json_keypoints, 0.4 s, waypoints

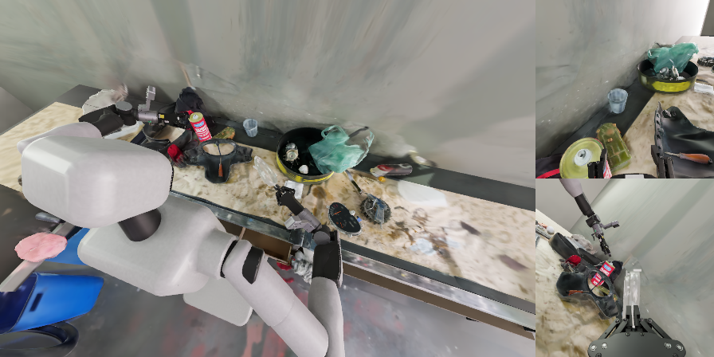R 311 -225 239, 47 86 19, 61 -48 64, 2. L 554 351 235, 55 -72 -42, -81 -58 -6, 70. Camera -21 -293 850, 50 16 -85, 31 -95 0
{"right": {"points": [254.3, -327.8, 215.9, 304.2, -219.3, 232.0, 317.7, -229.9, 246.2]}, "left": {"points": [488.0, 437.2, 285.9, 517.8, 324.7, 232.3, 590.5, 377.0, 238.1]}}

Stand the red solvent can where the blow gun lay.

{"right": {"points": [230.2, -354.8, 200.0, 301.0, -260.8, 225.9, 313.4, -274.5, 233.6]}, "left": {"points": [505.5, 468.4, 289.0, 568.7, 365.4, 246.4, 613.9, 440.6, 226.5]}}
